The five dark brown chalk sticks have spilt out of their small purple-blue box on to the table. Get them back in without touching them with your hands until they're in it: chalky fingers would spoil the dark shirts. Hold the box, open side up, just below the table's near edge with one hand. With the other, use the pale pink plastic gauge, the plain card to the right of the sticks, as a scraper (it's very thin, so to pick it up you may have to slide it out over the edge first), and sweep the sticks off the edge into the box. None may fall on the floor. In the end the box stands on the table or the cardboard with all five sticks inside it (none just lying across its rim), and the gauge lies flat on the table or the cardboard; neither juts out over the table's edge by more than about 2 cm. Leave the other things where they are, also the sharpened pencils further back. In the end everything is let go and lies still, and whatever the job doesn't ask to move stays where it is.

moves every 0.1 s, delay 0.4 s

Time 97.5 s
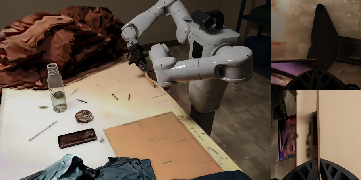C531 R517683599542586470411531467002e554585637 L551702585526595518543505410001e535626495

hold
R505500502501499497499 L500500501
R509500504502499494499 L499500501
R512502505503499492499
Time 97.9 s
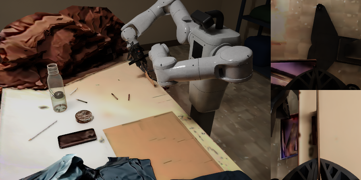C531 R517683599542586471412532466002e553584637 L551702585526595518543505410001e535626495

R514503506504500491499e486495493
R513503505503500491499e484489490
R511501507503499493499
R504495503501500498499
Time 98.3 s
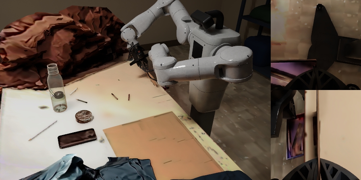C531 R521683601549583474415540466002e551584636 L551702585526595518543505410001e535626495

R498490499500501502499
R487483494498503508499e504471487
R480478489496504512499e509466485
R470483487496506517499
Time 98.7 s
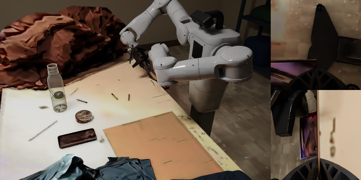C531 R525683602557579476419549467002e548581633 L551702585526595518543505410001e535626495

R462491480493508521499
R455495475494509519499
R450497471496510515499
R444498466497510512499
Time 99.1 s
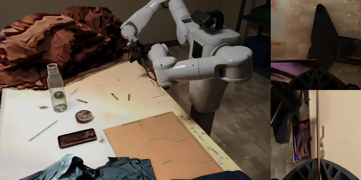C531 R518677599544585470411535470002e550574630 L551702585526595518543505410001e535626495

R442499465497510511499
R440499464497510512499
R442499463498510512499
R450501467499509510499e474512492
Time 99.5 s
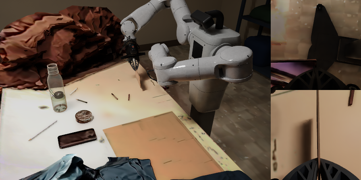C531 R498675588517590461402510482002e552575631 L551702585526595518543505410001e535626495

R458504472499507509499e475506488
R473508482499504506499
R486512491500502503499
R494508497
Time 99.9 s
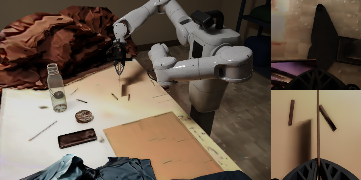C531 R472676572493590458400491498002e541582630 L551702585526595518543505410001e535626495

R498502499
hold
hold
hold
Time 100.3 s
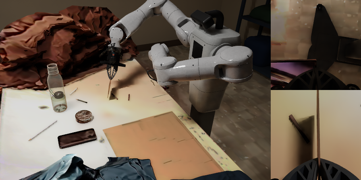C531 R464679568486589458401485503002e535584627 L551702585526595518543505410001e535626495

R501504500 L502500495
R503509500 L504500491
R512509499500501498499 L505500488
R519506499500501496499 L505500487
R525502498500501496499 L506500487
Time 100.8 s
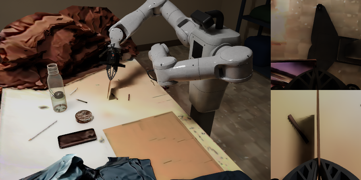C531 R464679567485589458401485503002e535584627 L551702585526595518543505410001e534626495

R528501498500501495499 L506500487
R531500497499500495499 L506501487
R530500498500499495499 L506501487
R526500498500494496499e507495502 L506500486
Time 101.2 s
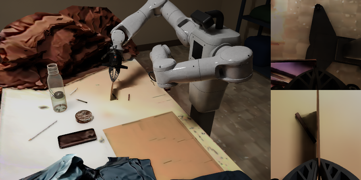C531 R469682567487590458401488504002e536585629 L553702580526595518543505410001e533627490

R522500498500491496499 L506500486
R517500501501488497499 L505500487
R513500501500486497499 L505500488e500505487
R510501502501486497499 L503500493e501505492
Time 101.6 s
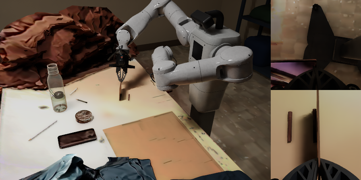C531 R481682566494590457400495502002e541585632 L555702575526595518543505410001e532627485

R508501502501486498499 L503500497
R507500502501485498499
R506500503501485498499
R506500503501486498499
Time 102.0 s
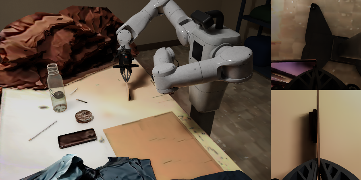C531 R488682566507590458401500484002e540583630 L557702570526595518543505410001e532628481

R508500504502486498499
R513500507502486497499
R518500510502487496499
R522501513503491496499
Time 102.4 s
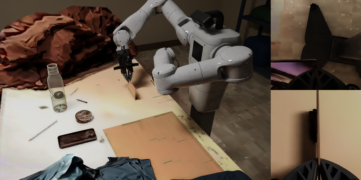C531 R491682566518590461407503463002e536581627 L557702570526595518543505410001e532628480

R524501515503494496499
R525500515502497496499
R525501516502500497499e516495507
R525501516502502496499e516493506
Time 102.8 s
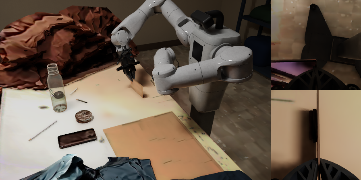C531 R499682571530590469417509445002e536580626 L557702570526595518543505410001e532628480

R526501517503503495499
R525501515504507494499
R524501514505510492499
R521501513505510492499
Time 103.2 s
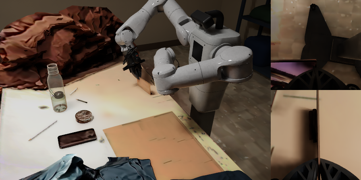C531 R507682576535589472419514444002e540579628 L557702570526595518543505410001e532628480

R519501512504510493499
R515500509503508495499
R511500506502506497499
R505500503501503499499
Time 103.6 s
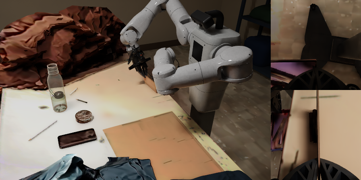C531 R517683582541587473415525454002e544576629 L557702570526595518543505410001e532628480

R502501501
hold
hold
hold
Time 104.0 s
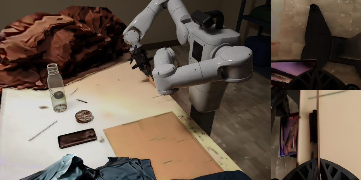C531 R522683585543586472413532463002e547574629 L557702570526595518543505410001e532628480

R504500502501500498499 L500500498
R507501503502500496499 L500500495
R510501504502501494499 L500500496
R511501505503501493499
R512502505503501492499
R511502504502500493499
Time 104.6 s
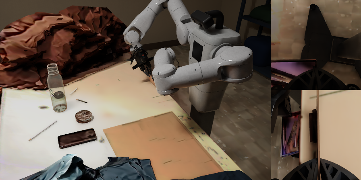C531 R524683585545585473413534464002e546574629 L557702569526595518543505410001e532628480

R509502504502500494499
R508501503502500495499
R497497500500500499499e496494494
R487493498499500503499e499491494
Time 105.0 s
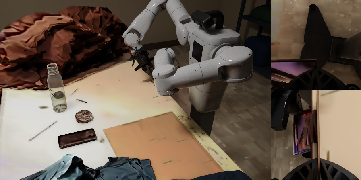C531 R528683587553581475417544466002e544575628 L558702568527595518543505410001e532628479

R472486498498500508499
R463481495496500511499
R467483496496500510499
R478488497497500507499
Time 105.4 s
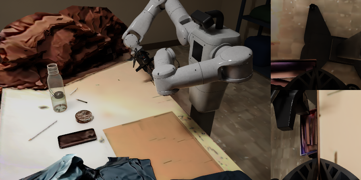C531 R529683588556579476419548467002e542575627 L557702568526595518543505410001e532628479

R489494499499500503499e500494495
R496498499e498494495
hold
hold
